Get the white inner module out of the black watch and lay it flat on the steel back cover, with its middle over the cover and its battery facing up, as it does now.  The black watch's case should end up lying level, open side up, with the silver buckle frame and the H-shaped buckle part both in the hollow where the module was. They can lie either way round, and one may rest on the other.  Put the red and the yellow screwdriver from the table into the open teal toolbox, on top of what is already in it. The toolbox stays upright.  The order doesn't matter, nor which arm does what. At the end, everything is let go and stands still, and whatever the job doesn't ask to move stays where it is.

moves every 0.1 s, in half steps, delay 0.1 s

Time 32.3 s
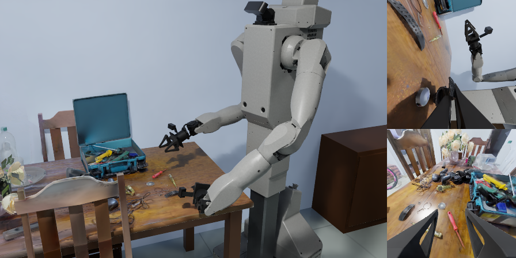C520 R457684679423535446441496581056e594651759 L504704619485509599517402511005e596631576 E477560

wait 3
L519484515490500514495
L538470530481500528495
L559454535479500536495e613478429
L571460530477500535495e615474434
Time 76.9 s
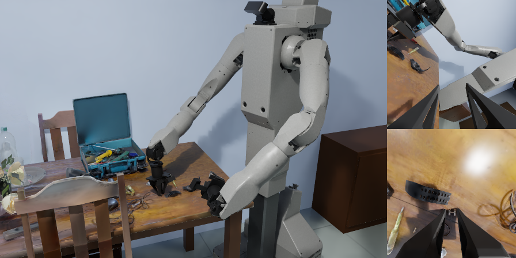C520 R459722625513598489430501429025e506641721 L515677590485488598546412496052e603614556 E477560

R500508500
R500504502
R500504502500502500495
R500504502500502500495
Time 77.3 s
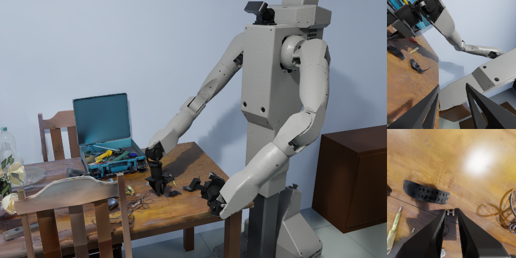C520 R458722625514598489430502429024e506641720 L515677590485488598546412496052e603614556 E477560

R500504502500502500490
R500504500500502502490
R498504500500500502491
R500504500500500502494
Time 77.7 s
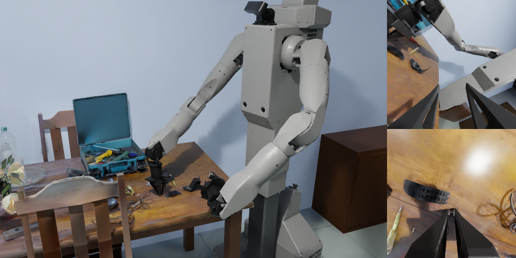C520 R458722625514598489429502429013e506641720 L515677590485488598546412496052e603614556 E477560

R500502500500500502495
R500502500500500502495
R500502500500500500505
R500502500
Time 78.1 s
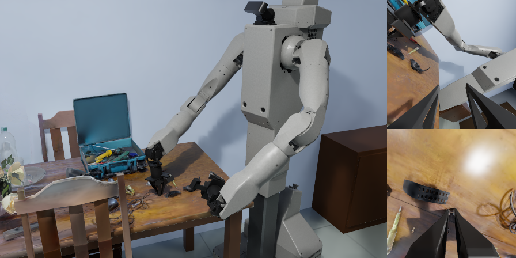C520 R458722625514598489429502429013e506641720 L515677590485488598546412496052e603614556 E477560

hold
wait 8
R509474504
R518446509
R547434520
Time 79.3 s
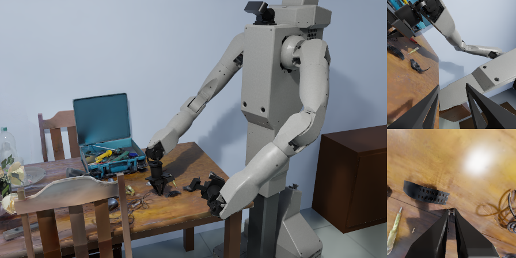C520 R461719624513598488430501429013e506641723 L515677590485488598546412496052e603614556 E477560

R556440530
R568466540
R576488542
R573498537
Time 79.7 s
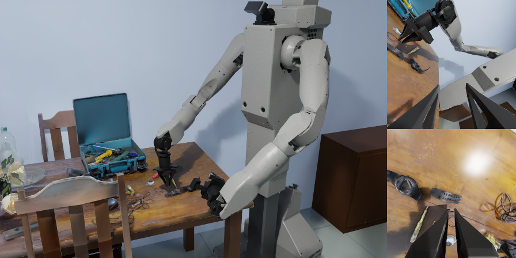C520 R471710629512598487429499429013e508642734 L515677590485488598546412496052e603614556 E477560

R571498536500500498500
R572492534
R568492533
R558496531
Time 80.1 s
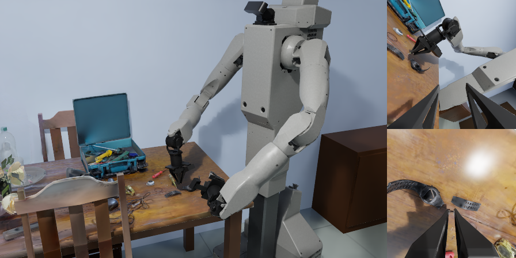C520 R485710634512598487429499429013e512643743 L515677590485488598546412496052e603614556 E477560

R548496524
R540494520
R534494519
R527496515
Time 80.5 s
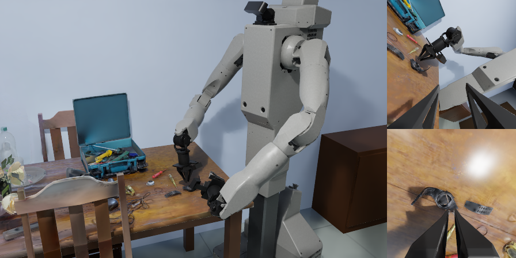C520 R492710638512598487429499429013e515644748 L515677590485488598546412496052e603614556 E477560

R518494511
R511500507
R507506506
R505508505
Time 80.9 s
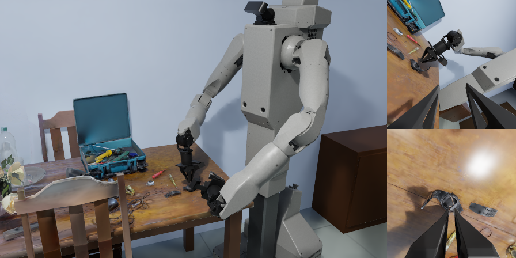C520 R494711639512598486429499430013e516644749 L515677590485488598546412496052e603614556 E477560

R507510506
R509512506
R507506504
R508500502
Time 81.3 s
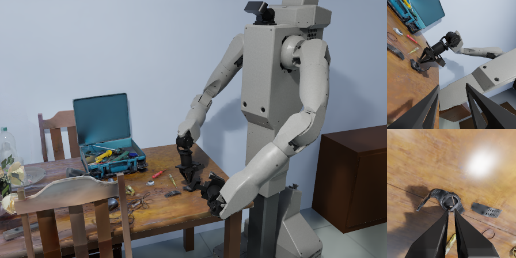C520 R494714640512598487429499430013e517644750 L515677590485488598546412496052e603614556 E477560

R506494500
R504494501
R504494501
R504494501
R504496501
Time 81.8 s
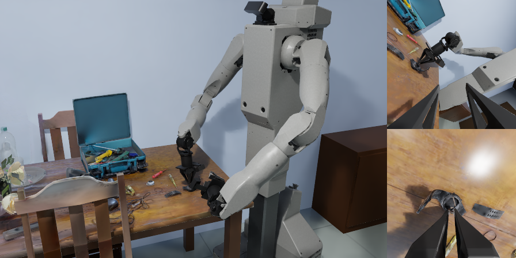C520 R494714640512598487429500430013e517645750 L515677590485488598546412496052e603614556 E477560

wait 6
R505502497
R507506496
R510508492
R512508495
